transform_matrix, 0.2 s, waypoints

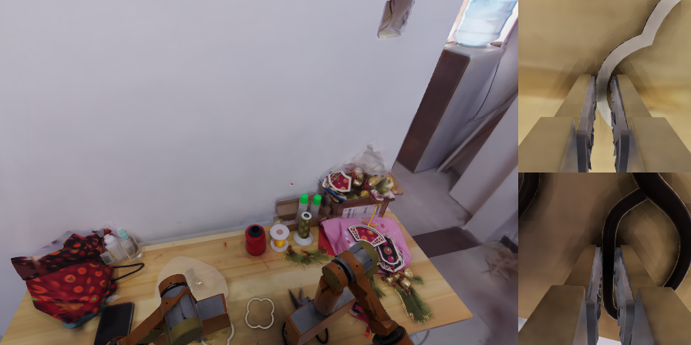R 498 -124 14, 0 0 -100, 50 -86 0, 5. L 479 157 12, 1 0 -100, 33 -95 0, 6. Base. Camera 291 -4 720, 75 3 -66, 2 -100 -2
right matrix: 0.865 0.502 -0.003 0.498 0.502 -0.865 -0.001 -0.124 -0.003 -0.001 -1.000 0.014; gripper: 0.005
left matrix: 0.946 0.325 0.006 0.479 0.325 -0.946 0.004 0.157 0.007 -0.002 -1.000 0.012; gripper: 0.006
base: 0.000 0.000 0.000

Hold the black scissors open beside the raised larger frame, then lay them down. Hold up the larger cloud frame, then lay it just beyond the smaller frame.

right matrix: 0.864 0.504 -0.004 0.498 0.504 -0.864 -0.004 -0.125 -0.006 0.001 -1.000 0.018; gripper: 0.000
left matrix: 0.946 0.325 0.004 0.479 0.324 -0.946 0.011 0.159 0.007 -0.009 -1.000 0.020; gripper: 0.000
